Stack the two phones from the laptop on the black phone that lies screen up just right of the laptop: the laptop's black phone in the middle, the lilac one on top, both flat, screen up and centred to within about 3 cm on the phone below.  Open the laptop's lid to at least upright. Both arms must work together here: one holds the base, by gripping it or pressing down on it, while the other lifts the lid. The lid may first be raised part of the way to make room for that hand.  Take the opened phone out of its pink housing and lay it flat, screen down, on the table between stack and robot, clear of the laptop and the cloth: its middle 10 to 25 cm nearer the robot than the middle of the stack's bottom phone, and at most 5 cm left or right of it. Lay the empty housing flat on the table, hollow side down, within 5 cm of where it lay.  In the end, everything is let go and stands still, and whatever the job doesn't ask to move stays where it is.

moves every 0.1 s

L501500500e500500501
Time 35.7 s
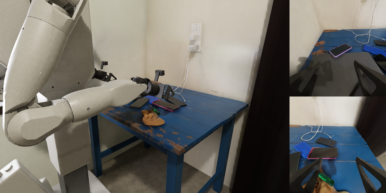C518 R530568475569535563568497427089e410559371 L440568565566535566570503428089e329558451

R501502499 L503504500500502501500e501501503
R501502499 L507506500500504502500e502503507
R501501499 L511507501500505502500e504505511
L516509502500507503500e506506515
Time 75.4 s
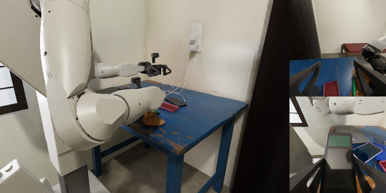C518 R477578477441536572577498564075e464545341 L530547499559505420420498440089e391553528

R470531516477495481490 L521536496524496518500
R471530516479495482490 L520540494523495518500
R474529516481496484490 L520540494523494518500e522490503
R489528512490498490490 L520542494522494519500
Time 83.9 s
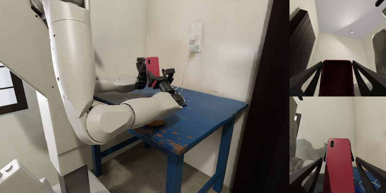C518 R513539487460441571587499549088e460561370 L508524495530422444412499453081e388565494

L500497502
L500497501
hold
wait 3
R499503506
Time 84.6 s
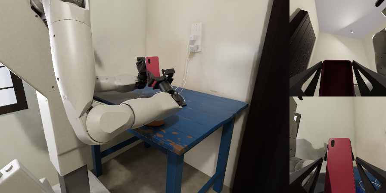C518 R513540487460442571587500548088e460561371 L508524496530423444412499453081e388565494

R498506511
R494505516
R492502517
R495500510
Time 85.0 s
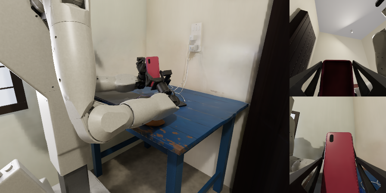C518 R510542493460442571587500549088e460562374 L508524496530423444412499453081e388565494

R500499503
hold
R502499499
R502498500
R502498500
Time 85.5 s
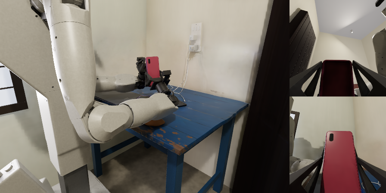C518 R510543493461441571587500549088e459562375 L508524496530423444412499453081e388565494

hold
hold
hold
hold
R500500500500500500460
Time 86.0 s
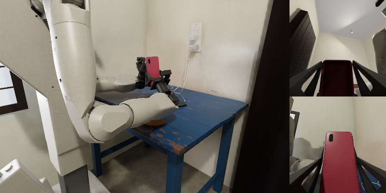C518 R510542493461441571587500549085e459562375 L508524496530423444412499453081e388565494

R500500500500500500460
R500500500500500500460
R499500500500500500460
R500500500500500500460
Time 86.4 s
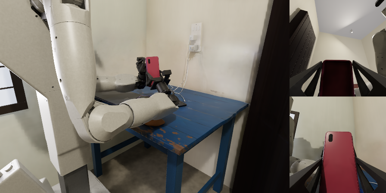C518 R510542493461441571587500549081e459562375 L508524496530423444412500453081e388565494

hold
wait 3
L500500500500500500514
L500500500500500500510
L500500500500500500509
